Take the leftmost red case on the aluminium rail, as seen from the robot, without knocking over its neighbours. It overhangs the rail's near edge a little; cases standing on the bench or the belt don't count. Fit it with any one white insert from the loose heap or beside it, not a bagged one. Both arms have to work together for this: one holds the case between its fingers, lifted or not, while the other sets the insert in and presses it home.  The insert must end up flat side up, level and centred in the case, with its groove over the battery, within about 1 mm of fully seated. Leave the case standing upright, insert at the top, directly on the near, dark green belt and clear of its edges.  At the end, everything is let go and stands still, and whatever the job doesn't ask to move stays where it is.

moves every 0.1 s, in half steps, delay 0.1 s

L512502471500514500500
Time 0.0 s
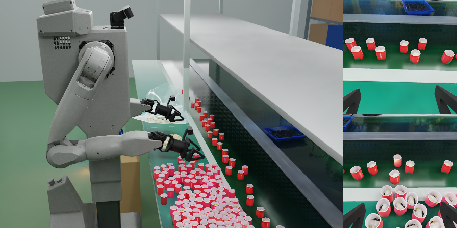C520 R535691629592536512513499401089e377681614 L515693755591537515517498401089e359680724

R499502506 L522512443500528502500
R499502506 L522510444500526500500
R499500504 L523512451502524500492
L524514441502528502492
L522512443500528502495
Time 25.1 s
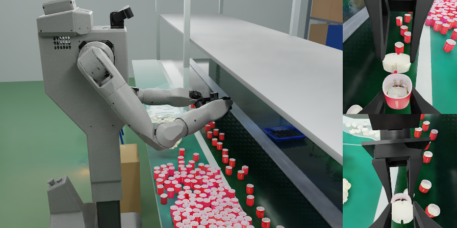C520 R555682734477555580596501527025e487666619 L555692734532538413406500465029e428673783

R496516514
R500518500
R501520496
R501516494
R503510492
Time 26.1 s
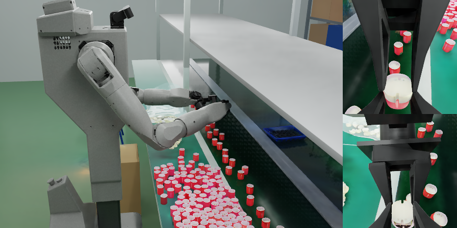C520 R553686736476554581596501529025e486667621 L554693733532538413406500466029e428673783

R509508481473502492500
R510510483463502491500
R509508491459502488500 L502496502
R511506495460502486500 L504492503
R511504491475502490500 L502494500
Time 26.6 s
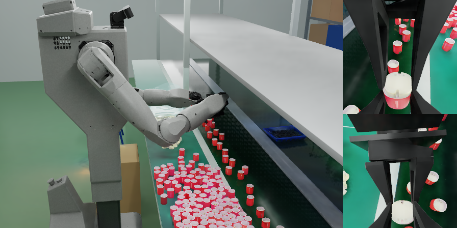C520 R553687736480573566596502528025e491663620 L554694733532538413406500466029e428673782

R511502491490502497500 L502494500
R507510491
R508510489
R505508491
R503508490
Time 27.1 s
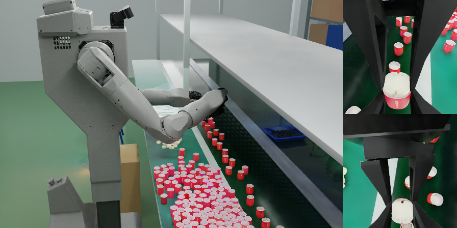C520 R554686735482578560596501528025e494660621 L554693733532538413406500465029e428673782

R503506492
R503506492
R503506494
R505504495
R505504495
R503502496
R503502496
R503502496
R505502497
R503502496
R502502498
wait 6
R502500502500500500514
R499500504500500500512
R497496508500500500508
R490490515 L502496498
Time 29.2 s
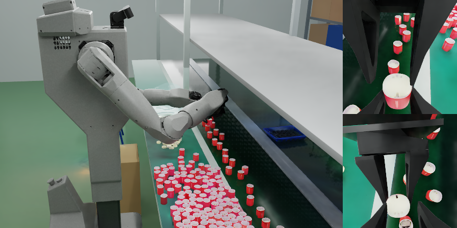C520 R555687735483578560597501526036e494659621 L554694734532539413406500466029e428673783

R494470517496500499512 L503496496
R497448522494500499512 L499500492
R508450527486504496523 L499514490500486500490
R524460532481506493517 L503524492500470500490
R530472534477508493525 L497532494500462502490
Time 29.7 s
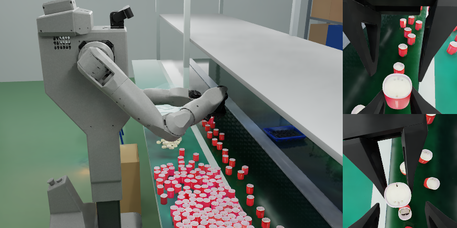C520 R561687732491588547599501517062e498655623 L557691736543537417411503455029e425675781

R523482538476508497517 L490540486499462506490
R515494538480506497520 L492536485497462504490
R513508538484504498512 L496530487498462502490
R501506536494500501507 L495530489498462502490
R489502535e491506537 L494530487498462502490
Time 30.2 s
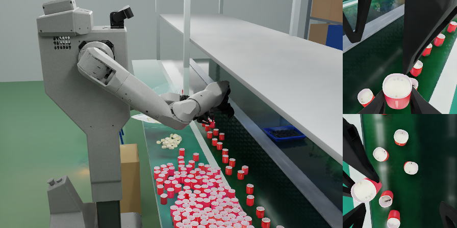C520 R570691733498596529600499508088e504648631 L557697736566537434429502430029e413681772

R481498534506494503500e486514528 L494528487498462502490
R477504537507494505500 L496528487497462504490
R473510537507492505500 L498528488497462504490
R475510537507492505500 L498528488498462502490
R477510535507492505500 L498532488498462500490
